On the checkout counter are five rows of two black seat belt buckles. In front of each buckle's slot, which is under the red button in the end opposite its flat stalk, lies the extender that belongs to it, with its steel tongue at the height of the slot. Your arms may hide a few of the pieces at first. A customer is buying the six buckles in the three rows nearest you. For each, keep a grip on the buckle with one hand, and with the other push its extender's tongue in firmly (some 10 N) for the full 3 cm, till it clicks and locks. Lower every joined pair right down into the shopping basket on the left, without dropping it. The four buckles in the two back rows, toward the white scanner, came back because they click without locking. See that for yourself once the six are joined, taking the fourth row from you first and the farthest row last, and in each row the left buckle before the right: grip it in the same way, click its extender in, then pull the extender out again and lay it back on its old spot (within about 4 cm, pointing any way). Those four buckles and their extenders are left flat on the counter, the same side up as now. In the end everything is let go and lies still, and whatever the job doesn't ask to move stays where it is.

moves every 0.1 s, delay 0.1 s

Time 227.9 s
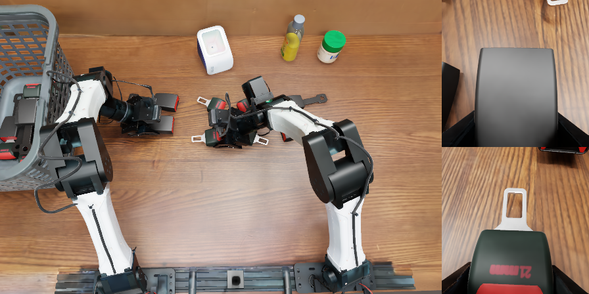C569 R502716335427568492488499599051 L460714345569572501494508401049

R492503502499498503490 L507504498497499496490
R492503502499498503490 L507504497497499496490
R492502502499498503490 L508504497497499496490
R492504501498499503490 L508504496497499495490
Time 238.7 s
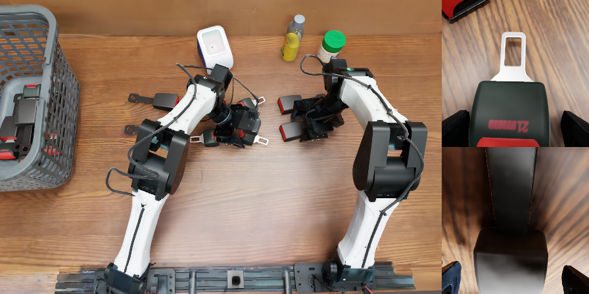C569 R564715341463593493527503404073 L525718338562575479465503406067

R503529494493500498500 L495522496497499505500
R503531492492500498500 L493528495495499506500
R502526493493500498460 L492528495496499507462
R502524493493500498460 L492527495497499507462
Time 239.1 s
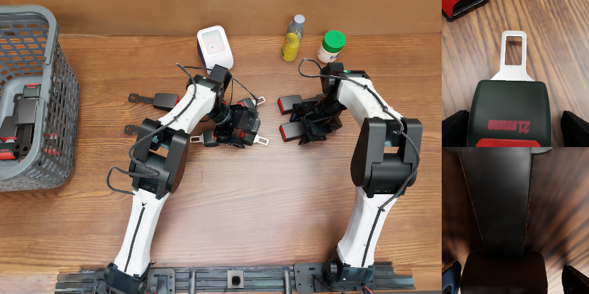C569 R564719341463593491526501404063 L526719337563574477465501406059

R502524492493500498479 L491525496498499507480
R503524491493499498483 L491525496498499508480
R503524491493499498483 L491525496498500508480
R503524491493499498483 L491525496498500508490
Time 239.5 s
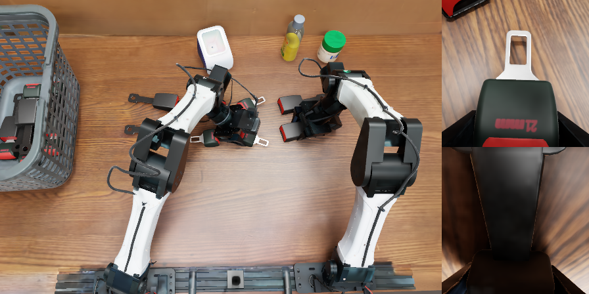C569 R564719341463593491526501403049 L526719337564574477465500406051

R502505497498499498490 L494503501503500505490
R501485503504499499490 L496482507508500503490
R500464508509499499490 L499462509512500500490
R498443512515499500490 L501441512517500497490
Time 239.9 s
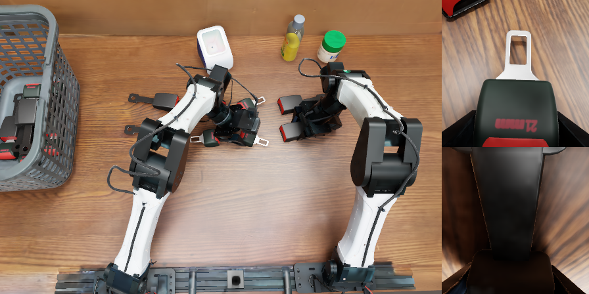C569 R564719341464593491526501403049 L526719338563574477465500406051

R498434502515499503490 L508428505517499496490
R496433491513498507490 L513424494514498496490
R501451477509499509490 L518442477508496500490
R506469470506500509490 L520461466504493503490
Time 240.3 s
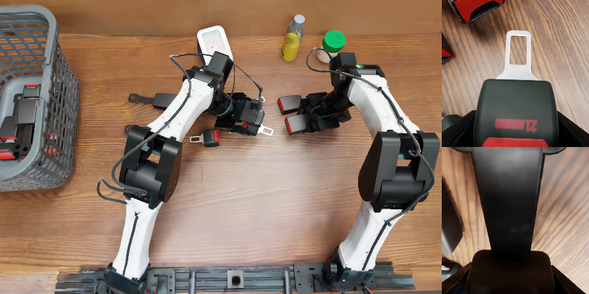C569 R566704341464593501526511404049 L528701339566575489466516407051

R510477468506500509490 L519474461501490506490
R504479482507499508490 L510481473500491505490
R504478483508499508490 L509481475501489505490
R505480477508499509490 L511481472503488506490
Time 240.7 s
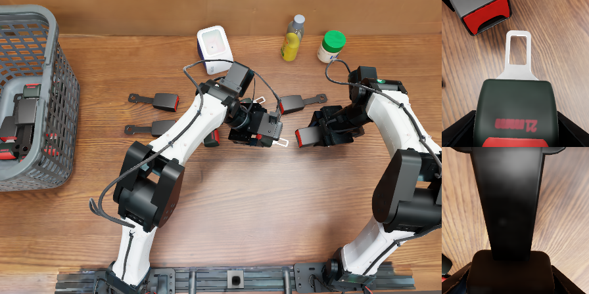C569 R571701330461592502522511403049 L535696328563577492469516406051

R509482468507500509490 L513480466503487507490
R505482480508499507490 L511479474503490505490
R503483480508498508490 L510480476502489504490
R504484475507499509490 L509484475503488505490
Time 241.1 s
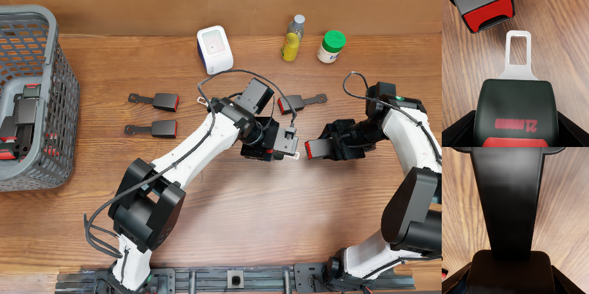C569 R576700320457590504518513403049 L541693318558581497474515405051

R508486467506500509490 L510484471503486506490
R503486479506499507490 L509483477503489504490
R502486479507498508490 L509480478504488503490
R504487476508499509490 L510479476504487504490
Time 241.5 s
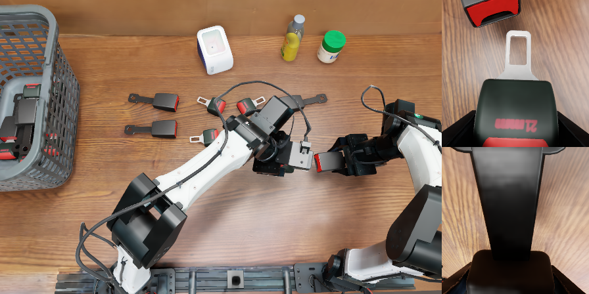C569 R581699311454589507515515402049 L546692309553585500479514403051

R509487469507500509490 L511477473505486505490
R510487468508500508490 L517476468505487505490
R509488471509499508490 L517476472505486504490
R507489474509499508490 L517474479506485503490
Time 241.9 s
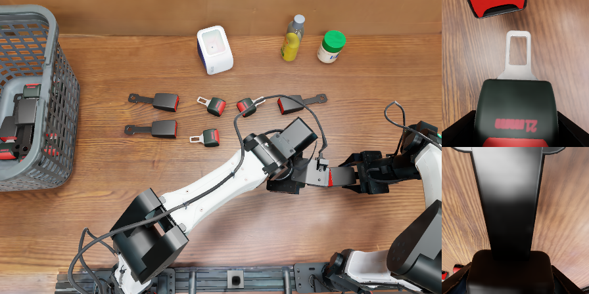C569 R587698299450586509509516402049 L552690297546589504485513402051

R501490486509497506490 L511474493507487500490
R499490490509497505490 L508479496506488500490
R499490490508498505490 L505485496505489501490
R500491488506499505490 L507486494505490501490
